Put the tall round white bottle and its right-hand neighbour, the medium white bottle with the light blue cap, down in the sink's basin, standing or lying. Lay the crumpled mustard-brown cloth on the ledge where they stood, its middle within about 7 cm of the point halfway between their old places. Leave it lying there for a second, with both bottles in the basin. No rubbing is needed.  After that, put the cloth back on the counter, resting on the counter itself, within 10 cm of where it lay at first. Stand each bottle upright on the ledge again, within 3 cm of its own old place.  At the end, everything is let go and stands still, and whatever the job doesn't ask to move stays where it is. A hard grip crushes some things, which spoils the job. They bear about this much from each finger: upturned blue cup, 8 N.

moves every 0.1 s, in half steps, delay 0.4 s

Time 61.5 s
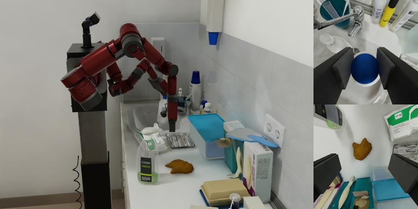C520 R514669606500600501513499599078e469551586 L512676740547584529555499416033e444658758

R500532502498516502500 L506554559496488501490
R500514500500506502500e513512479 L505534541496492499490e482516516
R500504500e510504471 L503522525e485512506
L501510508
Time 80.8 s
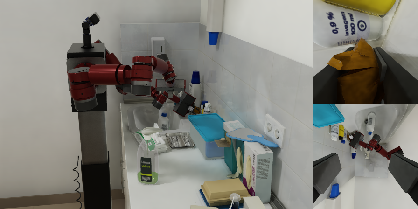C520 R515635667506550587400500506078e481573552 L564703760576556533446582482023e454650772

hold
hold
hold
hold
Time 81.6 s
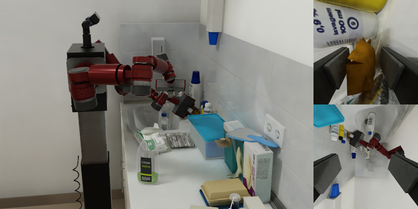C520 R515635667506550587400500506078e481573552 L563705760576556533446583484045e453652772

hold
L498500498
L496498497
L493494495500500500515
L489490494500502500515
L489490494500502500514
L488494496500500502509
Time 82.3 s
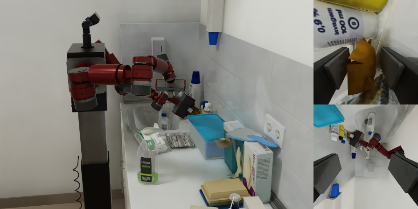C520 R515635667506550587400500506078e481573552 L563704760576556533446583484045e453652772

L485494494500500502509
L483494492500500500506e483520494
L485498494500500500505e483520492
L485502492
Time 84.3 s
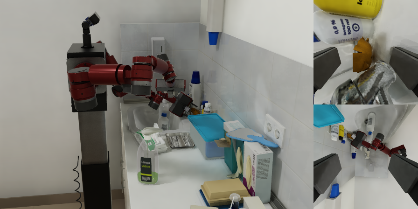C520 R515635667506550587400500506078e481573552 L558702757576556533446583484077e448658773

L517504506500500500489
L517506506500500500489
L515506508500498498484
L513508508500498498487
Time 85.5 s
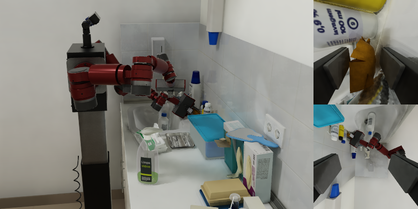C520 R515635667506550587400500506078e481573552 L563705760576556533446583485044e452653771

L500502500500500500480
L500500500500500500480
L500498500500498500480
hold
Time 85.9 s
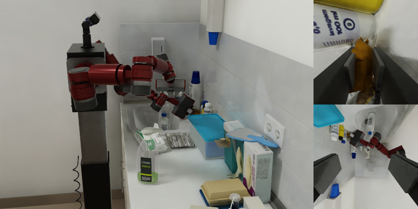C520 R515635667506550587400500506078e481573552 L563706760576556533446583484020e452654771

hold
hold
hold
hold
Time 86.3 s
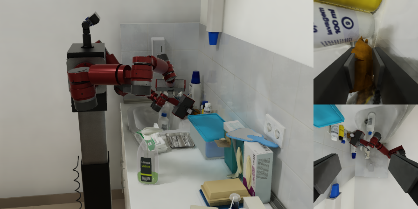C520 R515635667506550587400500506078e481573552 L562706760576556533446583484020e452653771

L502488500496496501490
L506476503492492501490
L508468501490490501490
L508464503490490501490
L511462506488490500490
L511464508488490500490
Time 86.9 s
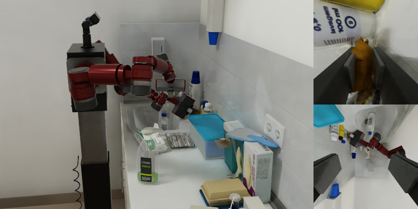C520 R515635667506550587400500506078e481573552 L563705760575557534446582481020e452652770

L517454512488490502490
L522448519488492502490
L523438523488494502490
L523432525490494503490
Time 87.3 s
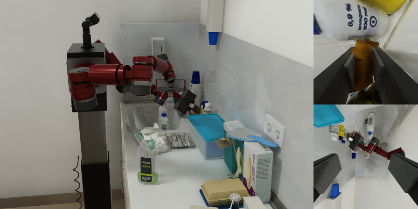C520 R515635667506550587400500506078e481573552 L564698762572561535447580470020e454649770

L519426523492496503490
L514424518494498503490
L511420511492498501490
L507416507492498501490
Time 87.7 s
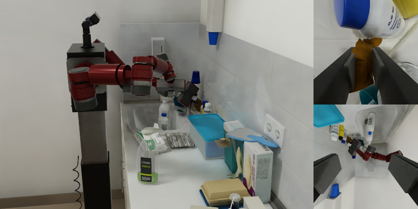C520 R515635667506550587400500506078e481573552 L568687766568566533447575460020e458642770

L499398496490498499490
L494380485487496494490
L482382465481502491490
L470386450479510491490
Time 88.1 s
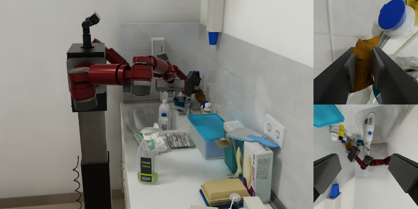C520 R515635667506550587400500506078e481573552 L571669769565570530446570454020e462634771

L456402436477518491490
L447412424475524491490
L439440409470530496490
L435458399468534500490
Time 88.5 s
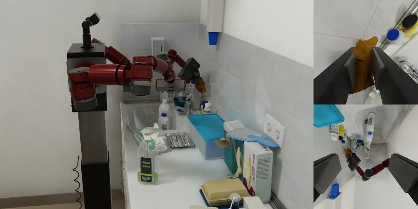C520 R515635667506550587400500506078e481573552 L566645763569570520448566446020e463630770

L431478394465538503490e489522492
L429490392463540507490e488524496
L430500400464538511490
L431502396466540514490
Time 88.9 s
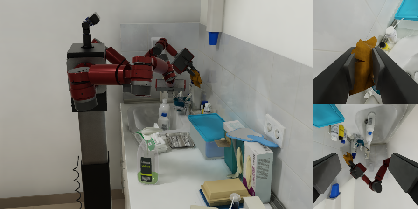C520 R515635667506550587400500506078e481573552 L555632747572569494440558445020e462633768

L430510400469540518490
L427518408473540525490e496506497
L431524414476540527490e501500508
L437528425480538528490
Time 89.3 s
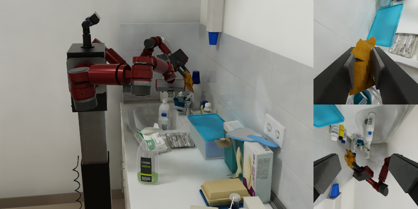C520 R515635667506550587400500506078e481573552 L539630721558566451419537454020e459637765

L446524436482532526490
L454518448487526521490
L470510464492518513490e506494513
L483506478495510507490e507496521
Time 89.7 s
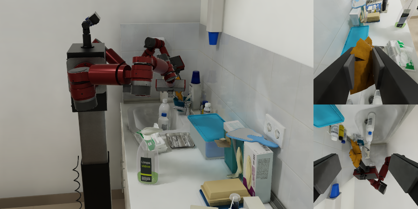C520 R515635667506550587400500506078e481573552 L523635702526563426404513476020e458638763

L495508495
hold
hold
hold
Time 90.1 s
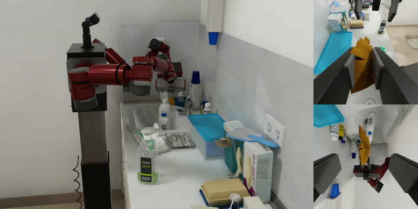C520 R515635667506550587400500506078e481573552 L517637694509559420401501489020e458637763

hold
hold
hold
R502508516
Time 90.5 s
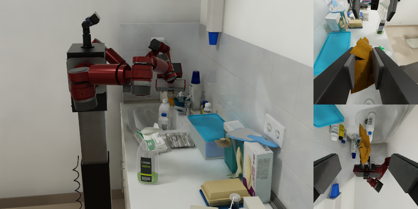C520 R515635667506550587400500506078e482573553 L516638694508559420400500490020e459637764

R504516533
R504530561
R505540581
R500540579
R499538568
R498534558
R497530552
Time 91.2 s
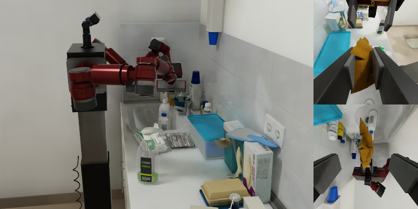C520 R517639676507549587400501507078e485575560 L516638694508559420400500490019e459637764

R499522538
R498516530
R500508516500500500460
R497502506500498500460
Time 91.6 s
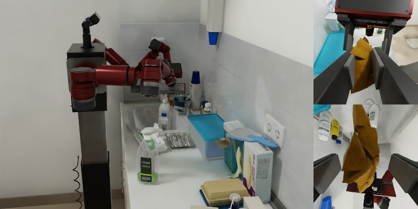C520 R517646689506550587400501507078e490580572 L516638694508559420400500490019e459637764

R500500500500500500460
R500500500500500500460
R500500500500500500467
R502500500500500500473
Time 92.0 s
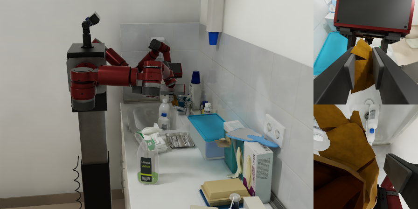C520 R517649694505550587400500506043e491583578 L516638694508559420400500490019e459637764

R502500500500500500473
R502500500500502500473
hold
hold
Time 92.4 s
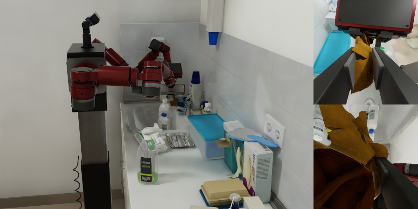C520 R517649694505550586400500506028e491583578 L517638694508559420401501490019e459637764

hold
hold
hold
hold
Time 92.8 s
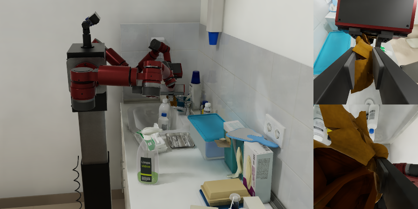C520 R517649694505550586400501506028e491583578 L517638694508559420401501490019e459637764

hold
hold
hold
hold
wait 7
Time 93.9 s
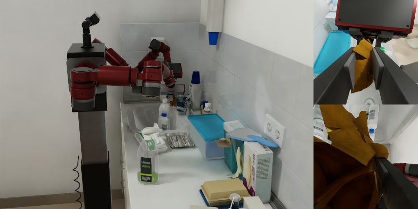C520 R517649694505550586400501506028e491583578 L517638694508559420401501490019e459637764

hold
hold
hold
hold
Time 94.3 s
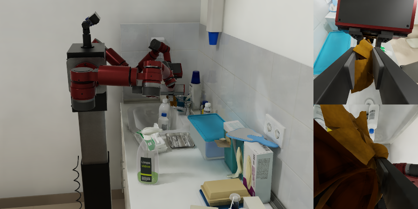C520 R517649694505550586400501506028e491583578 L517638694508559420401501490019e459637764

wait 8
L498498500500500502531
L498498500500500502531
L500498500500500500522
hold
hold
hold
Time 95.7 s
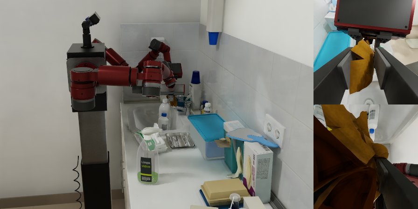C520 R517649694506550586400500506027e491583578 L516638694508559420400500490048e459637764

hold
R502502482 L498490514
R505504464 L498480528
R510512427496502503490 L501478538500492500500
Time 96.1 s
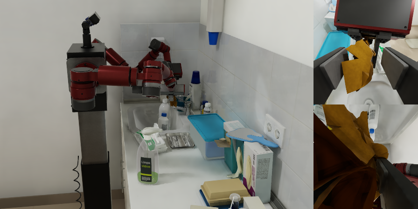C520 R517649694506550586400500507027e491583577 L516638694508559420400500490050e459636764

R514518395491506507490 L504480545502484500500
R516518375480516517490 L510496546504470503500e493528523
R513516371468522528490 L514508544505456505500e486540516
R515510371460524529490 L515522540507450505500
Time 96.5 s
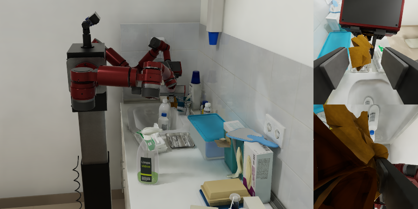C520 R517650688506551586400500506027e490582573 L516635698508559420401500489050e459636765

R515510371458526529490 L516524534507448505500
R513516373460526529490e471458488 L514526530507448505500
R510522374460526529490e483482488 L512526530507448505500
R507542382464524528490 L510528528507448505500
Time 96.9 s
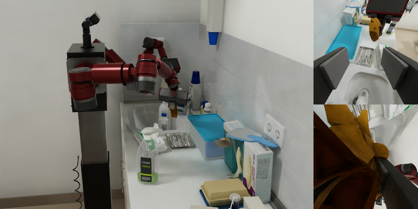C520 R519655659504570572404483523027e484571563 L519635709531563429409498458050e457643768

R508560390466522526490 L511530526505448505500e487522492
R504574396466522526490 L507536523505448505500e486520496
R501582401468520526490 L505542527507448505500
R502588411475516525490 L499546522505448507500
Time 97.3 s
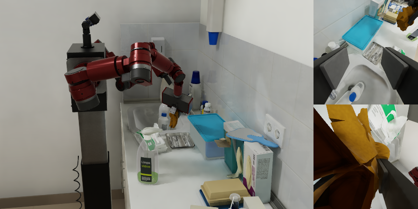C520 R521660635499586550414473544027e479564563 L522639715552567447430498429050e453649765

R500594421479516523490 L495550520503448504500
R499592449491510521490 L490560515501448504500
R497590475504504517490 L486568512501448504500
R497586490510502515490 L480570517499448506500e476518481
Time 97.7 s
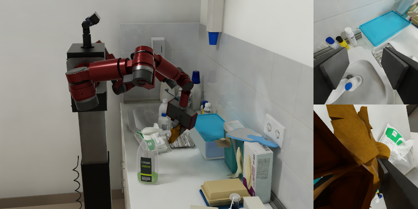C520 R522675613488595529428471563027e483570566 L524647721565571475465499406050e450653762

R499580496512502514490 L475570521499448508500e478514481
R500564498511502511490 L469564534499448510500
R499552496507500509490 L460560541494448511500
R500538498505500507490 L453556554490450513500
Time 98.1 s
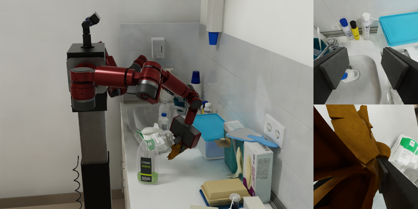C520 R522696603475593528437463568027e490588568 L522661726567574506510498401050e443658755

R500530500505500505490 L447552564488452517500
R500516500 L451554562488458515500
R498506500 L458558557490466513500e487524524
L474566545495480507500e485530538
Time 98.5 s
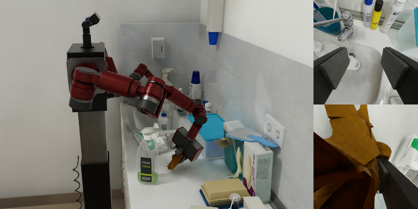C520 R523706603470589533440455566027e493601569 L515672734557578525544498410050e439660752

L491568537500494502500
L493552523
L494534515
R500500500500500500531 L497516506
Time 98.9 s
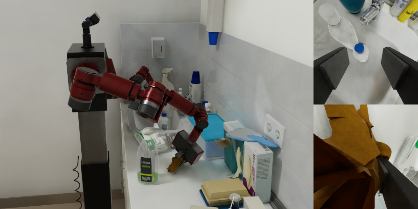C520 R523709603468588535440453565027e494605570 L506684746540586532567496426050e435665754

R500500500500500500530 L498506502
R500500500500500500522
hold
hold
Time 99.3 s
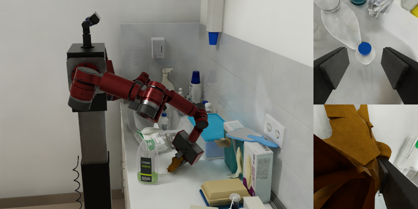C520 R523709603468588535440453565035e494605570 L505693751539586533569497427050e431669759

hold
hold
hold
hold
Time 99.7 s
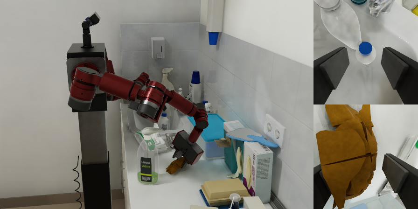C520 R523709603468588535440453565057e494605570 L505694751539586533569497427050e431670759

hold
hold
hold
hold
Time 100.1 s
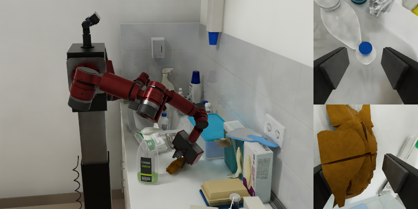C520 R523709603468588535440453565057e494605570 L505694751539586533569497427050e431670759

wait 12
R505484495 L505510505
R512466487 L511520509
R518446482 L516536516
R521432481 L519548521
R516408486 L515544520
R511390493 L514534516
R509396495 L511524511
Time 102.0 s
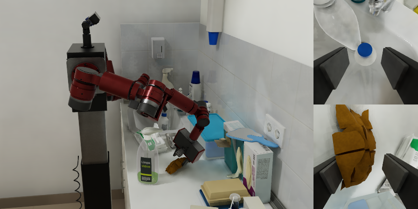C520 R524702600468588534440453565057e493601568 L507698752539586533568496427050e431670761

R506408499 L507518509
R502436500 L503508504
R502462498
R500484498 L500500500500498500460
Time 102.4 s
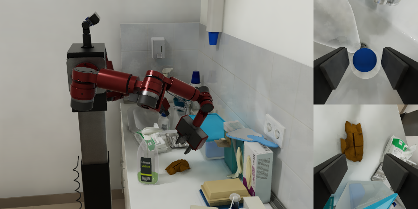C520 R526682598468588535440453565057e491590566 L510706755539586533568497427050e430672764

R502494500 L500500500498498500460
L502500500498500500465
L502500500500500500467
L500500500500500500467
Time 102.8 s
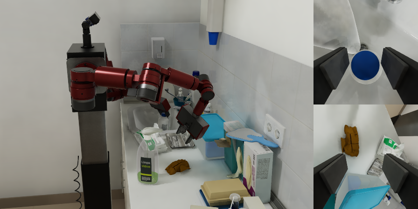C520 R527673598468588535440453565057e489584565 L510707756539586533569497427042e430672764

L500500500500500500467
hold
hold
hold
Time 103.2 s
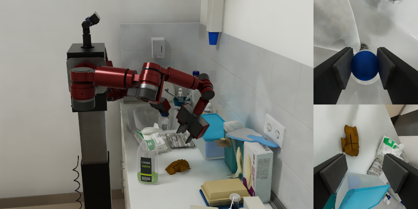C520 R527672598468588535440453565057e489583565 L511707756539586533569497428034e430672764

hold
L500482498504502497490
L501464494509506493490
L507430481513512490490
L510402471516516488490
L518390454511520489490
L521388444507522491490
L526384441503522490490
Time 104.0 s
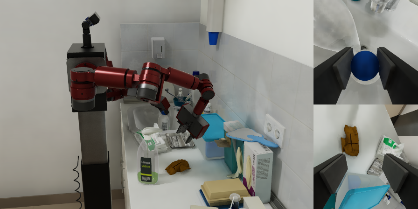C520 R527672598468588535440453565057e489583565 L511699755544582537566499425034e432670763

L528384443503522492490
L532382454503522494490
L537378465501524496490
L545378480499524496490
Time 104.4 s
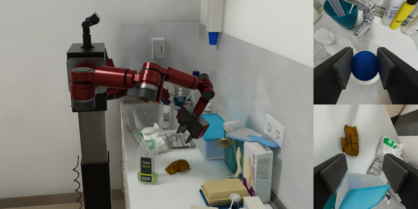C520 R527672598468588535440453565057e489583565 L514679746553577535555500416034e438664759

L552380491499524496490
L563398508500522498490
L574414522500520498490e557418546
L590434540500518498490e552424565
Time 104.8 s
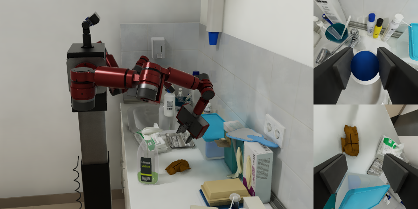C520 R527672598468588535440453565057e489583565 L522652737561575525537500407034e450648754

L603446560500516498490
L604462570500512500490
L601472576500508498490
L596486585
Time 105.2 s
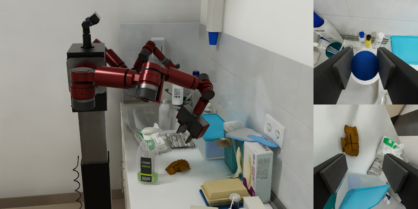C520 R527672598468588535440453565057e489583565 L538634740565575513520500402034e460633760

L591496591
L578502585
L566504577
L547520557
